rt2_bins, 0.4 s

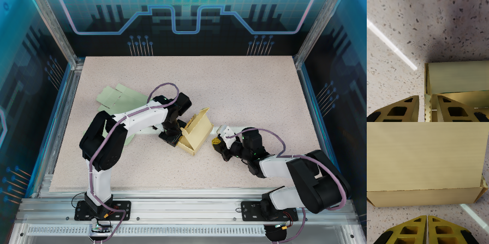R 259 -115 52, 52 71 -47, 81 -59 0, 0. L 267 36 47, -5 -17 -98, 82 -57 6, 17. Camera -167 7 946, 50 0 -86, 0 -100 0

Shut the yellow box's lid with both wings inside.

0 128 128 128 128 128 128 255 126 128 130 93 150 117 209
